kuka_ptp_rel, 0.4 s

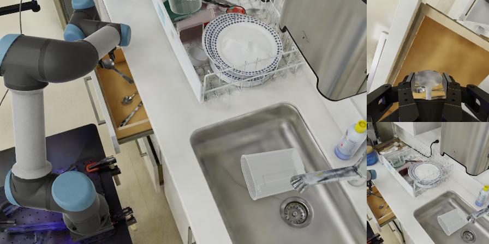R joints -120 -56 93 -120 -101 304, 233 579 -34, 11 -20 -97, 89 46 0, 43. Camera 132 -587 1419, 17 47 -86, 94 -34 0

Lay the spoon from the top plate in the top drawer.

PTP_REL {A1 -0.32, A2 0.57, A3 3.01, A4 -6.04, A5 -1.09, A6 -11.13}
GRIP(2.7)
